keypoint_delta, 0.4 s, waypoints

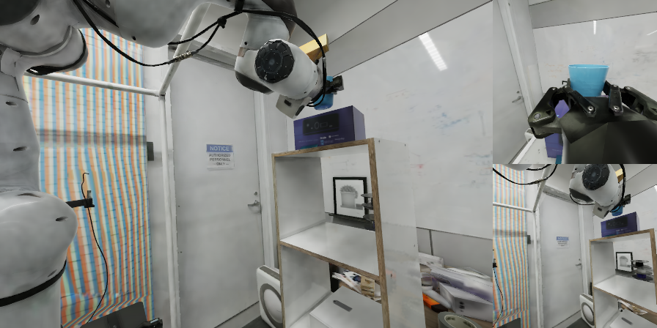R 266 -231 578, 60 -13 79, 79 0 -61, 70. Camera 247, 0 -4 100, 100 7 0

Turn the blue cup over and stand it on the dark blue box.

R505525506531501477468500525
